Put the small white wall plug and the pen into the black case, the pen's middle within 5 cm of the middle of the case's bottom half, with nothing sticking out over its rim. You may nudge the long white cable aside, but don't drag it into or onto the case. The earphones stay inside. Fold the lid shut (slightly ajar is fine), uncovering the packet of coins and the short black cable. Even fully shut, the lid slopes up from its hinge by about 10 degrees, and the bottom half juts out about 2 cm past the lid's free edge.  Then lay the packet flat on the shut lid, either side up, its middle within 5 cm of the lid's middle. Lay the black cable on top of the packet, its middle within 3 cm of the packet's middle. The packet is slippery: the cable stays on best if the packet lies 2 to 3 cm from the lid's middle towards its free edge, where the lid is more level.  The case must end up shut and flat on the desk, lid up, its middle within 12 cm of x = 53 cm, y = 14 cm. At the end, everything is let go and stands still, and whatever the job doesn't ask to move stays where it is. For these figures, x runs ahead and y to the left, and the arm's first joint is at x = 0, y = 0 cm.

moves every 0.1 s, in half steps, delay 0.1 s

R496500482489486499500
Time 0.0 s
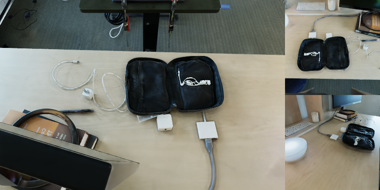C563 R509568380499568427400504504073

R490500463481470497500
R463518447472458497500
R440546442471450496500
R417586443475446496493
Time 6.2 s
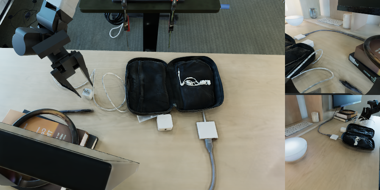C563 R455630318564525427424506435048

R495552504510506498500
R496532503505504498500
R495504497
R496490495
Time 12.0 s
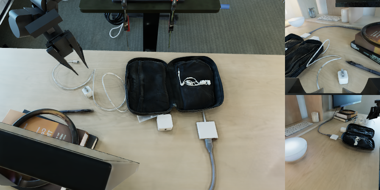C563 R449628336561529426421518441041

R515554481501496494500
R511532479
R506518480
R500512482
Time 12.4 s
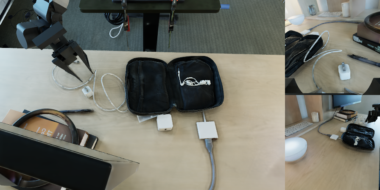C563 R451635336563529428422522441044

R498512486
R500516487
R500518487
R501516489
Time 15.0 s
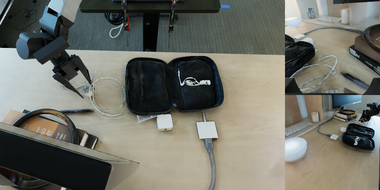C563 R454635320564525427423515438044

R496514507507504499500
R501512507505502498500
R503510508
R503508506
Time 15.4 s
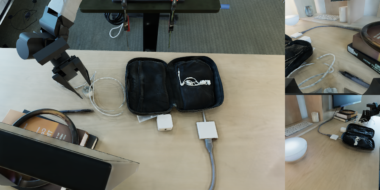C563 R454636320562527426422515440044

R505508507
R504506505
R503504504
hold
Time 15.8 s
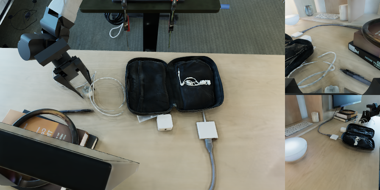C563 R454638321562528427422517440044

hold
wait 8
R501496498500500500493
R501496498500500500493
R501496498498500499487
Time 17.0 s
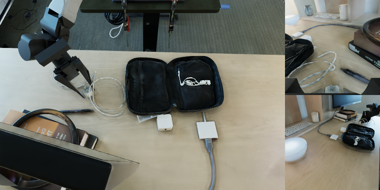C563 R454638321562528427422517440037

R498496499498500499487
R498496499497500501493
R499498497499500502487
R499498497499500502493
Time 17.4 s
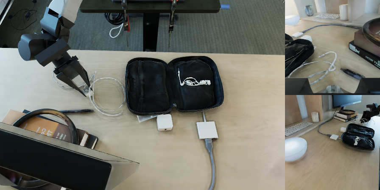C563 R454638321562528427422517440025

R498498499499500502487
R498498499499500502487
R498498499499500502493
R498498499499500502493
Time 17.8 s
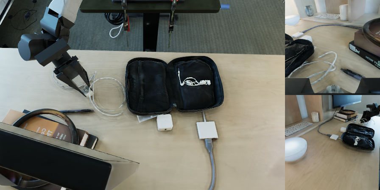C563 R454638321562527427422517440024

R498498499500500500493
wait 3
R488466510495498504490
R477434522492496507490
R470420548491496509490
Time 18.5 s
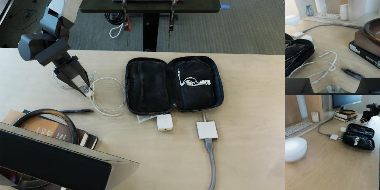C563 R455638321563527427422517439024

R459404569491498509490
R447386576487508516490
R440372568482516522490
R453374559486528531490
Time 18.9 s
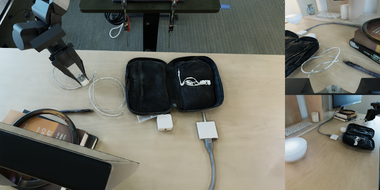C563 R450632332561530427421517441024

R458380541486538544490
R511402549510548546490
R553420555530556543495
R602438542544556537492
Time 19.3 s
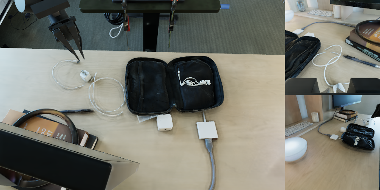C563 R450621346544542420411510456008

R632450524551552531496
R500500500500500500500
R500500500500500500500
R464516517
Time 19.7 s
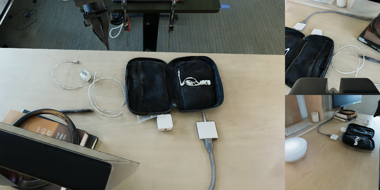C563 R469614347532558425407505465000

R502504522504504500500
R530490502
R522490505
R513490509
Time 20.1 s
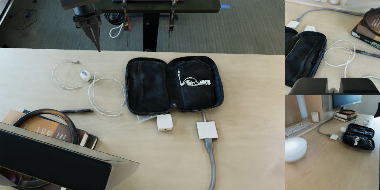C563 R464617349530558424406506468000

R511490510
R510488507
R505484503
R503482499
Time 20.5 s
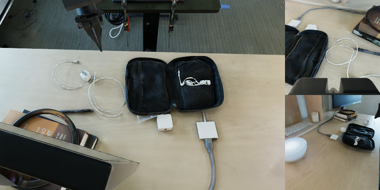C563 R465617350530559425406507468000

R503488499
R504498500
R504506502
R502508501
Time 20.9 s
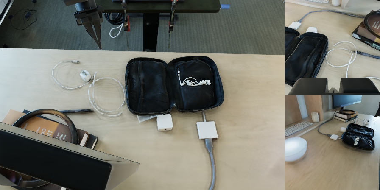C563 R465615350530558424406506467000

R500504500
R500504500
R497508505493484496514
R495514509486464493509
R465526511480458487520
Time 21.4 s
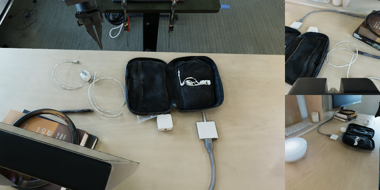C563 R467615350533557425407506464007

R428542508477458483508
R417548508479466484517
R432544509481468485507
R460530508482470486511
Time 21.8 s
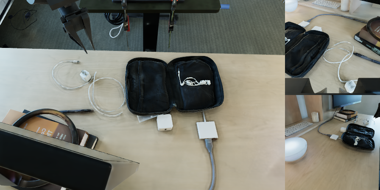C563 R454619351547548426414506449027

R470522502484472487506
R476522503486476488509
R477528506489480487505
R477538510490486488507
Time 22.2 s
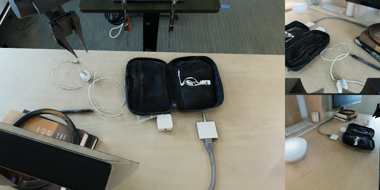C563 R448620348558541430422504438037

R475544509492490489500
R476558499493494492500
R473568486491496495500
R483566489493498496500
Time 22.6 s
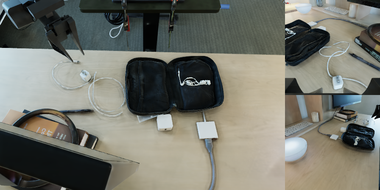C563 R444625347562538431425503434042

R491560495496500495500
R494542499496500495500
R492532498495500497500
R492532498495500497500
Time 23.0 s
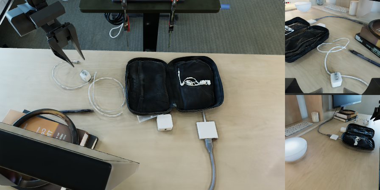C563 R444629347563537432425504433042

R490532497
R490530497
R490528497
R493524501
R491512500
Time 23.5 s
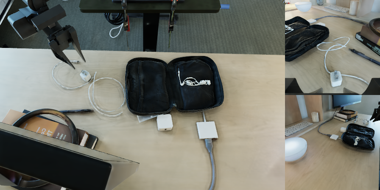C563 R444633346564536432426504433042

R489500499
R490494497
R495496497
R496498498
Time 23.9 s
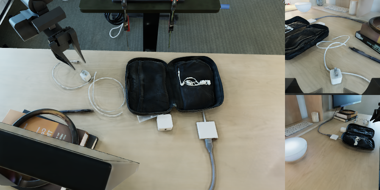C563 R443634347564535431426504433042

R497498496
hold
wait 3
R505508498505496507500
R509518496510490515500
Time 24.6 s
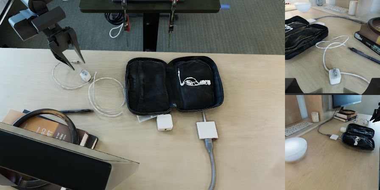C563 R443633346563535431426503433042

R512524486512488520500
R519536485517486520500
R532518474513488518500
R536494462509488518500
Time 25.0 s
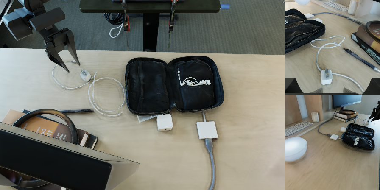C563 R440632342561540432428492431042

R539492469508492511500
R534496475507496508500
R537538499517500498500
R539562511523500491500
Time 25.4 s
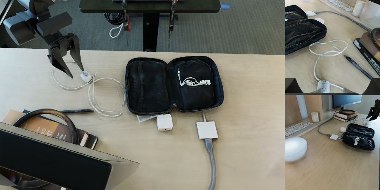C563 R445631336563542434433487427042

R528550515522500498500
R526550516522500500500
R526550516522500500500
R526550516522500500500
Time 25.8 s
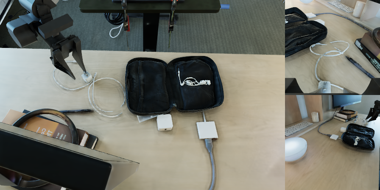C563 R446632335564540434432489428042

R526548516522500500500
R523548517521500502500
R522548518523500503500
R518548518523500503500
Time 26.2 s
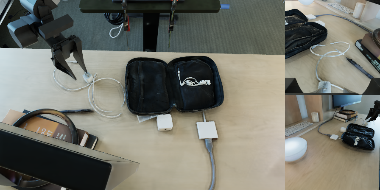C563 R447632335564539434432489428042

R517548520523500503500
R517546520523500503500
R515546519523500503500
R514546521523500503500
R514546521523500503500
R512546520523500503500
R512546520523500503500
R511546522522500505500
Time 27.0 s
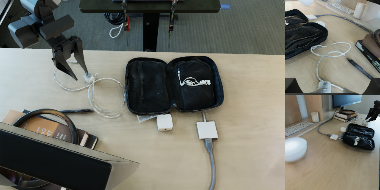C563 R448632335564539434432489427042

R511546522521500502500
R509546521521502502500
R509546521521502502500
R500500500500500500500
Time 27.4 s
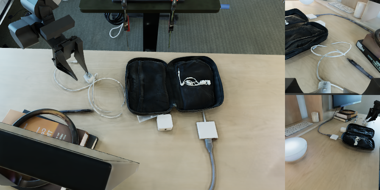C563 R448632334564540435432490427042

hold
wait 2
R496474503498502504500
R493446501495502506500
R499448502498504504500
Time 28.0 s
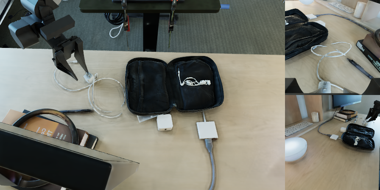C563 R448632335564540435432490427042

R501452498499506502500
R508474502504506497500
R512496502505504496500
R507494499
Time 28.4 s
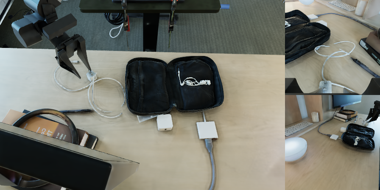C563 R450632337564541435431495428042

R504492500
R503490499
R502490501
R502492501
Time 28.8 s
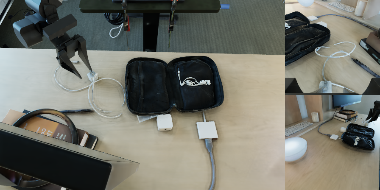C563 R451632337565540435430496428042

R502492501
R502492501
R500490500
R497490501
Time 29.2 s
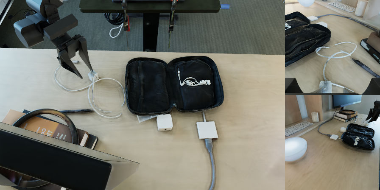C563 R452632337565540435431496428042

R496490500
R494492499
R494490499
R494492499
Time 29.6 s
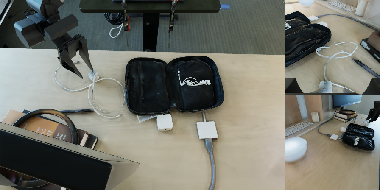C563 R452632337565541435430496428042

R494492499
R494492499
R494492499
R496454498496500503500
R495414497495500504500
R495398493491502504500
R498382483482500504500
R505404487482500500507
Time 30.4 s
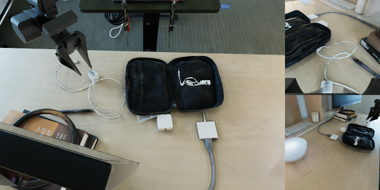C563 R451628338562545436430496429042

R517442498486500493507
R527514509497500485505
R528566512501500480500
R521562504499498484500
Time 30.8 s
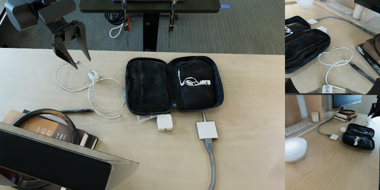C563 R452622339561545435429496430048

R513548496495498488500
R510536489492498489500
R511534492492498489500
R513532493495498488500
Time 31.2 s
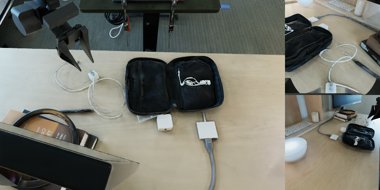C563 R453625340561545435428497430048

R513530496495498488500
R512528495495498488500
R513528496495498488500
R513524496495496488500
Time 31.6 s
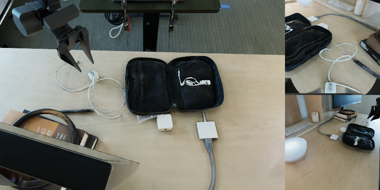C563 R453627340561544435428497431048

R513514498497496489500
R509500496495498493500
R504486493495498497500
R499478493493498501500
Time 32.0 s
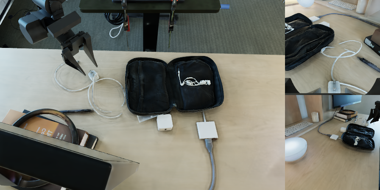C563 R455632340564541435429501430048

R497482494
R496484495
R496486495
R496486495
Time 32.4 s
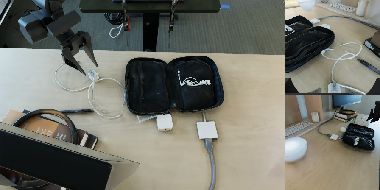C563 R455631340565539435429501430048

R496488495
R495488497
R496490498
R497494501
R501496503
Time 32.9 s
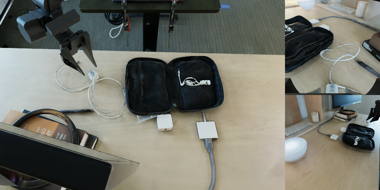C563 R454630339565539435429499429048

R501496503
R501496503
R501496503
hold
